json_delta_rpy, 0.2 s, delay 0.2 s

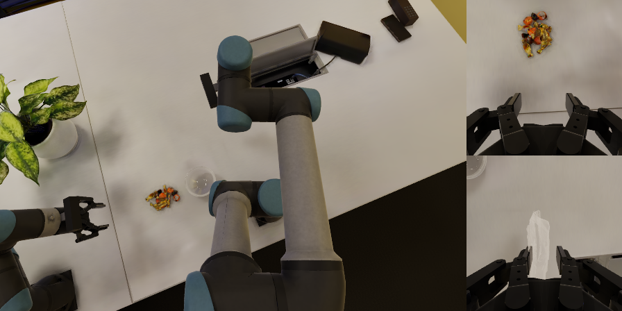R 339 -409 247, 14 -1 -99, 99 -6 14, 32. L 174 129 139, -4 -38 -92, -100 9 0, 60. Camera -19 -266 941, 26 -11 -96, -39 -92 0

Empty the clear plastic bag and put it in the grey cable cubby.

{"right": {"position": {"x": 10.7, "y": -53.8, "z": -4.9}, "rotation": {"roll": 0.0, "pitch": 0.1, "yaw": 0.6}, "grip": 0.00}, "left": {"grip": 0.71}}
